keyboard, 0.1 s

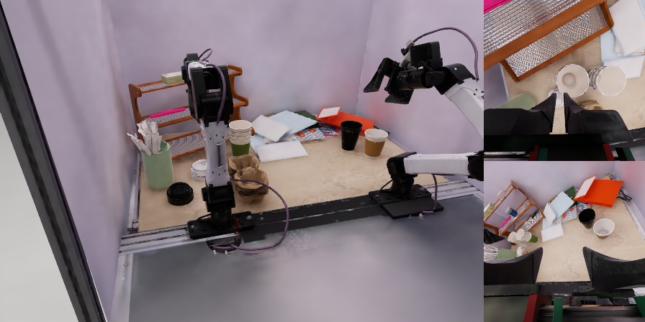R 448 351 1081, -29 33 90, 89 43 12, 86. L -156 468 1170, -2 77 64, 99 -6 11, 15. Camera 675, -1 49 87, 100 1 0

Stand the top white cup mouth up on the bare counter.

L> a2 f5 w4
